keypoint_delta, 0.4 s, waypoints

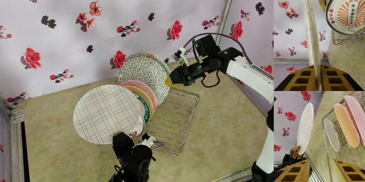R 121 671 662, -87 48 -10, 35 75 55, 32. L -66 749 479, -41 15 90, 19 98 -8, 4. Camera 964, 0 73 68, 100 0 0

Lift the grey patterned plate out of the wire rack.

R537602507502492616513456622 L446531497412536414409547414
